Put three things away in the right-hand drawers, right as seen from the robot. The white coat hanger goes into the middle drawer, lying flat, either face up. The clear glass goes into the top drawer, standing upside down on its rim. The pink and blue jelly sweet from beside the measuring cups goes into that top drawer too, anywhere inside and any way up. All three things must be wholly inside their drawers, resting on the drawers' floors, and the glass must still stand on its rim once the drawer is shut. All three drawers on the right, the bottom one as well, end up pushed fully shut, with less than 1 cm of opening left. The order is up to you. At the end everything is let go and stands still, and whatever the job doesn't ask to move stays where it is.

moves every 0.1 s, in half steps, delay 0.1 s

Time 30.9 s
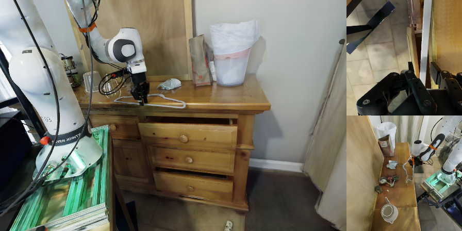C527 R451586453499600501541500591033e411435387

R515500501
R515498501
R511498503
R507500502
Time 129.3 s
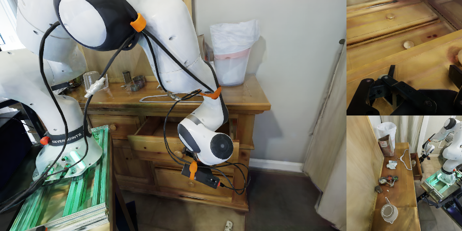C527 R511639403483572567412459522088e474487342

R541488670511504501500
R542488672513506500500
R537490656511506501500
R532490641509504501500
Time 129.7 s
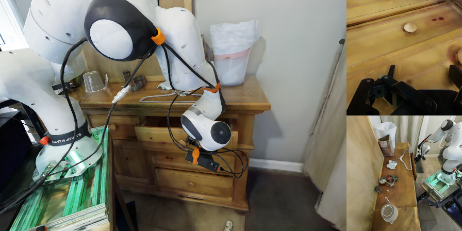C527 R516638424485570570411459522088e478492348

R527492620507504502500
R522492604505502503500
R517492585
R513492572
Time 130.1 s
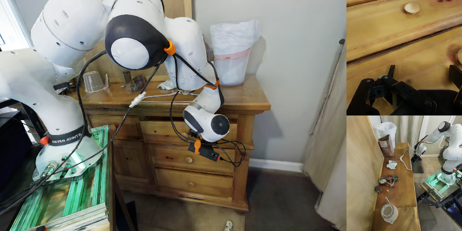C527 R520638438486568572411459522088e481496353

R509492560
R509492554
R507492548
R505492547
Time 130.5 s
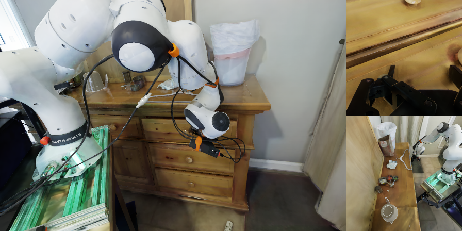C527 R522638444486568572411459522088e482498356

R505490547
R503490547
R504490549
R504490549
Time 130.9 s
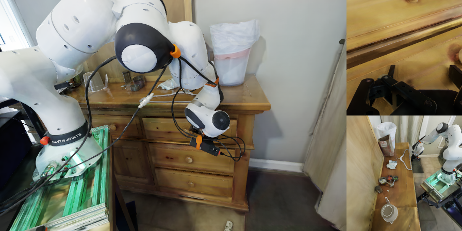C527 R523639446487568572411459522088e482499358

R502490544
R500490538
R501490534
R499490530
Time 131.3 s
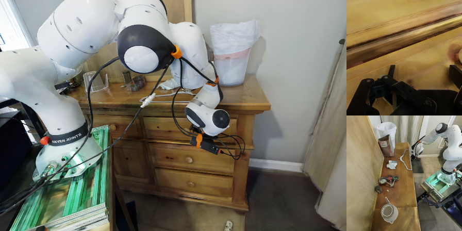C527 R523639448487568572412459522088e483500359

R498490526
R497490524
R497490522
R497490522
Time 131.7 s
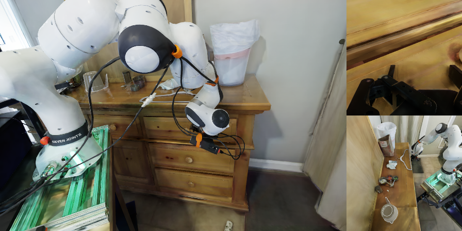C527 R523639449487568573412458523088e483500359

R487492487
R478494452
R464504423
R449514397501498504500
R428538395502496506500
R409556408505496509500
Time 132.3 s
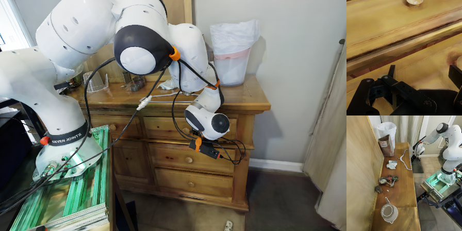C527 R522641441488568572413458525088e482500355

R391582433506494511500
R381602453506494513500
R403620481508492510500
R433630501507492508500
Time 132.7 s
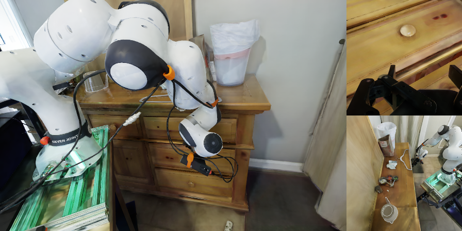C527 R509653431484567573416453525088e481508349

R478628522506494504500
R506624538504496501500
R510600543504494499500
R502576544502494499500
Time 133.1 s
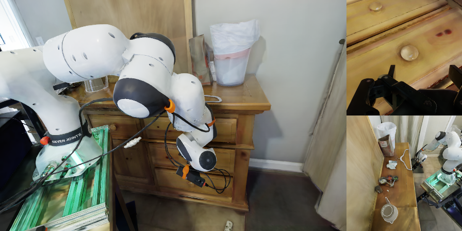C527 R504671434482565574417450524088e482524350

R497544528502494499500
R497522511500494500500e502516527
R499506498e502500514
R499498492
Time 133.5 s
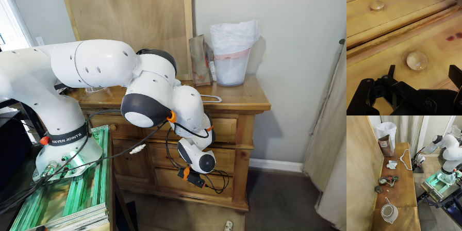C527 R504679440482565574416450523088e481532355

R496496489
R492496490
R491496490
R492494494
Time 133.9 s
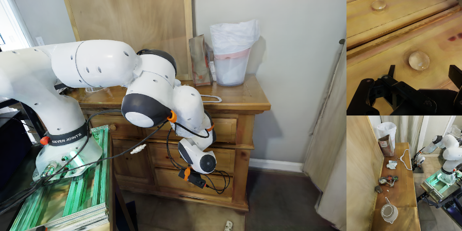C527 R505679439482565574416450523088e481533356

R494494496
R497492499
R497494499
R497494499
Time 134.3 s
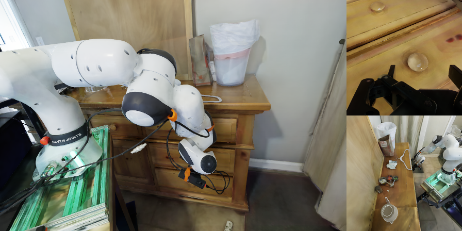C527 R504679439481565574416450522088e482532356

R496496499
R496498499
R496498499
hold
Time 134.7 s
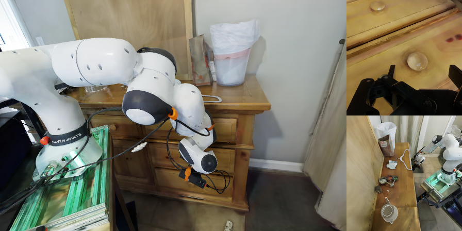C527 R504678439480565574416450521088e482532357

hold
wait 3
R498510513
R495522529
R493532542
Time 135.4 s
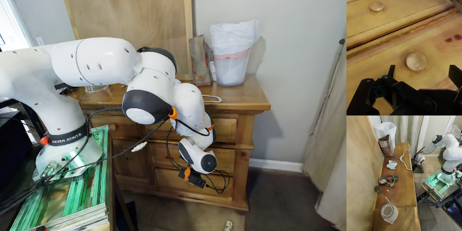C527 R504678439480565574416450521088e482532357

R495542554
R500548557
R505552553
R510554549499506498500e490552554
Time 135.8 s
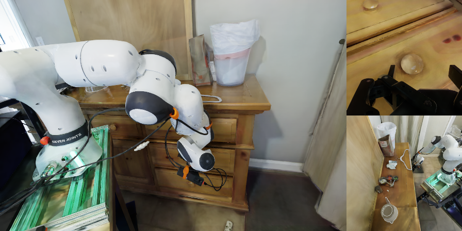C527 R501680444478564574416449519088e482534361

R511552545499508498500e488550554
R513544534499506498500
R511536522
R512530511
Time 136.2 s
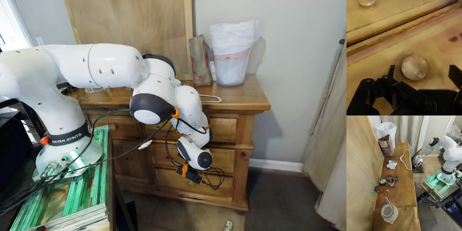C527 R501684450479564574417448521088e482537366

R509524503
R509522501503502497460
R505520503503500497460
R502514506501500497460
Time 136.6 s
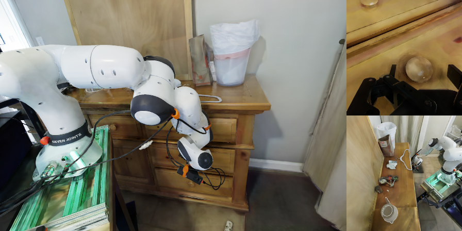C527 R502686450480565574417449522079e481539368

R501508504501500497460
R501502504500500500460
R502496506500500500460
R503496503499500498460
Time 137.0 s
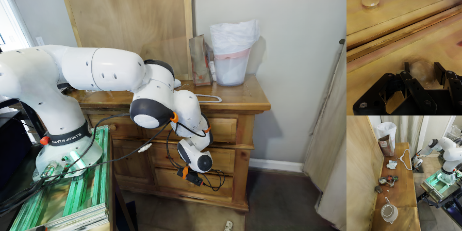C527 R502688450480564574416449521045e480541368

R503496503499500498460
R503496503499500498460
R503496503
R503496503
R503496503
R503496503
R498496480
R492496456
R481496418
R471496379
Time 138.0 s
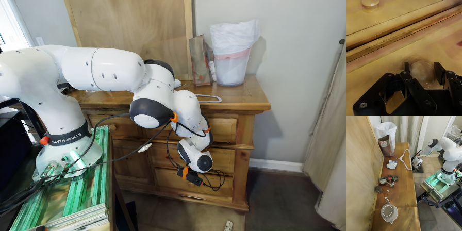C527 R501688450480564574416449521045e480541367

R462496340
R456496315e499452401
R451496301e497448402
R453496301
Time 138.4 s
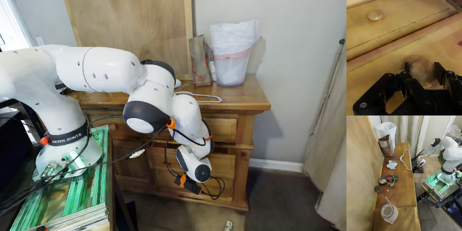C527 R498688436482563576416450521045e480539358

R455496304
R456496310
R457496312
R460496313
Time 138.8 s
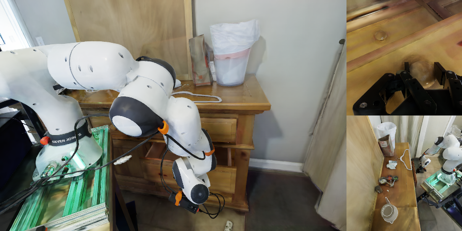C527 R492688413481563576416450521045e479534346

R463496329
R468496344
R475496367
R480496387
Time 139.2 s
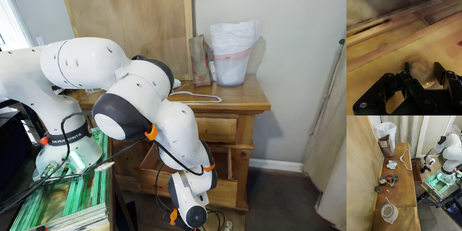C527 R486688394481563576416450521045e476532338

R486496406
R487496416
R492496431
R496496442
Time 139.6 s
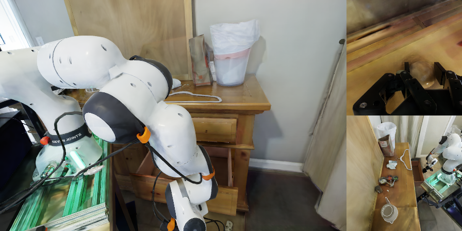C527 R484688385481563575416450521045e475531335

R496496451
R498496456
R498496456
R498496456
R498496456
R498496456
R498496456496498501530
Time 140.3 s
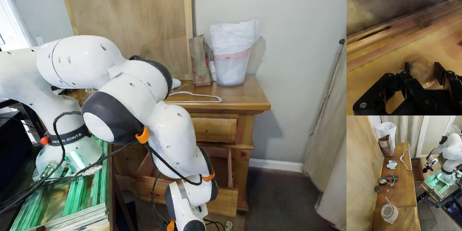C527 R484688384481563575416450521045e474530334

R500496456496498501530
R500496454496498501530
R491494461497498503521
R489470441499498504512
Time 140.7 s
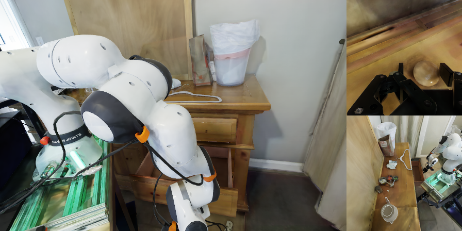C527 R486688382482564574415452522067e474530334

R488448418500498506500
R495414415499502509500
R501386426496508512500
R503350465487514517500
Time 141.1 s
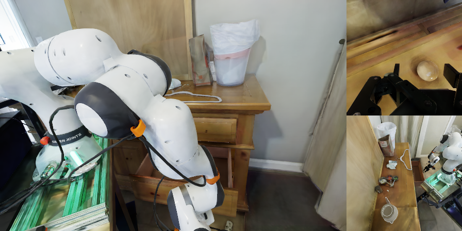C527 R489684372483567573414453523075e474524332

R501326502478518524500
R501308527470522529500
R500302540463524529500
R496300546459526530500e473272604
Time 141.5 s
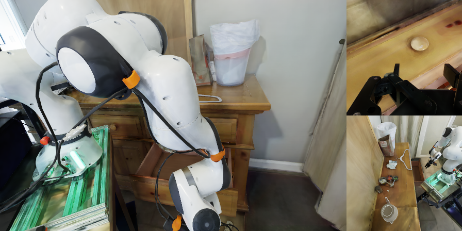C527 R495663370484571568420450534075e475503335

R492300545459528528500
R487304544458534526500
R487308542459538524500
R484312547458544520494
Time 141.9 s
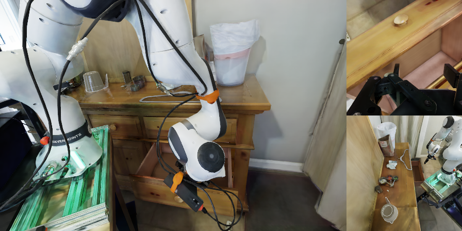C527 R500637378483581556431450552075e471475350

R483316550459548518494
R478320556459552516489
R475322559458556514493
R472326562458560512489
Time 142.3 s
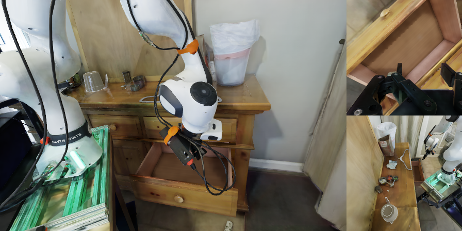C527 R502612389486589543448457573064e455452366

R470328563459562509494
R471332564458564506489
R471338564460566505493
R469354578461564504489e329456512
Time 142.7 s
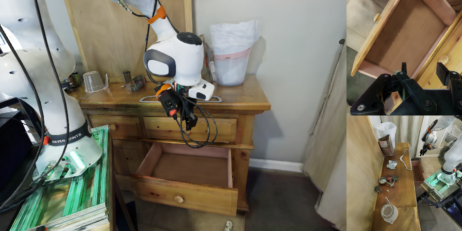C527 R502589401492596528470471591051e432439376

R466368593463564504494e356472512
R462394614467562502492
R462418626469558502500
R463444638473554502493
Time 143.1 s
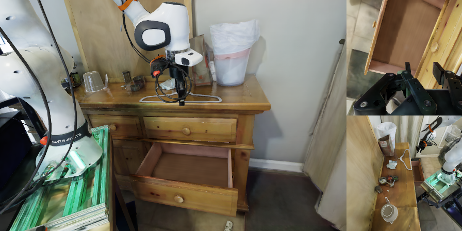C527 R499571418498599514496486599040e413434378

R471464642475550502500
R482488626482542502500
R494508609484536503500
R508532582489526506500
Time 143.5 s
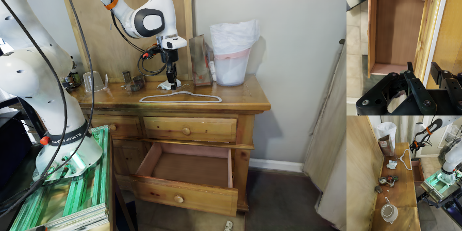C527 R493563441503600504515496599035e410434382

R518550561494518508500
R519544534497514509500
R518534515496512508500
R516522505497510505500
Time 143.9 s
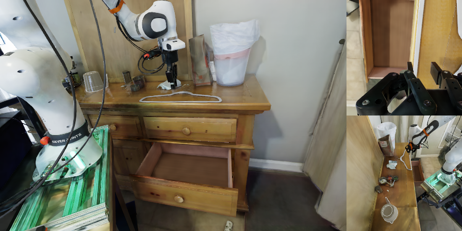C527 R493567450501600501521498598035e418436384

R514512498496508501500
R513508494496508501500
R510506492496508501500
R508506493496506501500
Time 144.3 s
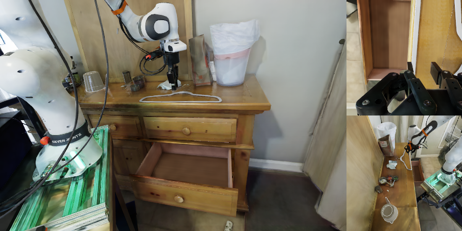C527 R494569451501600501522499597035e422436385

R506506492
R504504492
R501502496
hold
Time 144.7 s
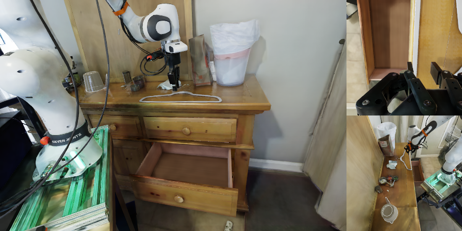C527 R495570451501600500525500597035e423437385

hold
hold
hold
hold
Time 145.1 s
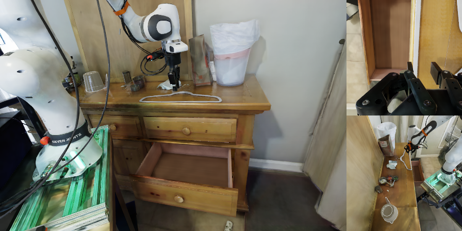C527 R495570451500600500525500597035e424437385

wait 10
R499518498
R501536496
R501554496
R502570499503500501500
R505574503
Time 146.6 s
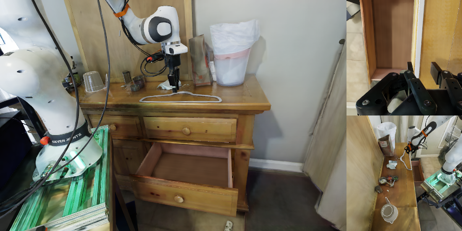C527 R495572450500600498524502597035e426437385

R506572504
R506562506
R504554507
R504546507
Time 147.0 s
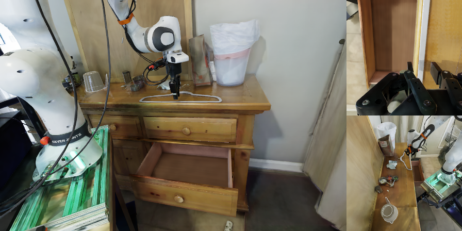C527 R495581449499600498523502597035e432440386

R505540509
R503530509
R503522509
R505514509
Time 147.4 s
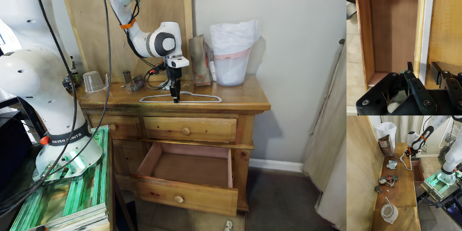C527 R495585449499600498523502597035e436441387

R505512509
R506510506
R504510505
R501508504
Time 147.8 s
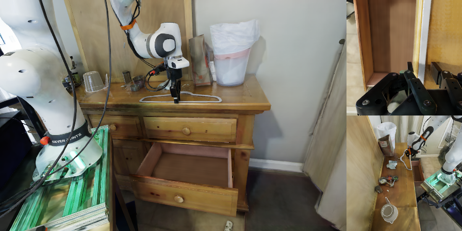C527 R495586450499600499524501597035e437442387

R501504502
R500500500
hold
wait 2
R500500500500500500465
